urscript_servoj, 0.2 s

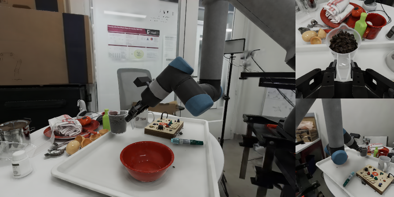R joints -201 -46 136 -223 -76 -15, 564 -6 125, 71 -1 -71, -1 -100 1, 24. Camera 275 488 307, 39 -90 -18, -92 -40 1
servoj([-3.5022, -0.8096, 2.3821, -3.8932, -1.3299, -0.2569])
rq_move(182)

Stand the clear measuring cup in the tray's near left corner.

servoj([-3.3618, -0.7992, 2.3532, -3.9108, -1.6300, 0.0604])
rq_move(254)
